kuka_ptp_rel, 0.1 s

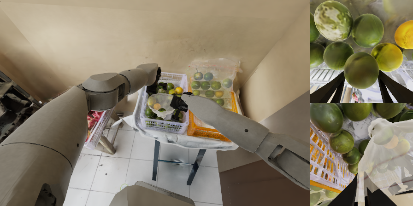R joints -52 -21 85 77 62 16 52, 617 80 152, 37 20 -90, 1 97 22, 8. L joints 61 23 -92 -33 0 22 61, 720 282 87, -2 12 -99, -99 -16 0, 59. Torso joints -207. Base. Head 17 57. Camera 137 77 888, 52 16 -84, 29 -96 0

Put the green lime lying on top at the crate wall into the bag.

R: GRIP(0.0)
L: PTP_REL {A1 0.07, A2 0.02, A3 -0.01, A4 -0.20, A5 -0.01, A6 0.18, A7 0.08}
L: GRIP(18.7)
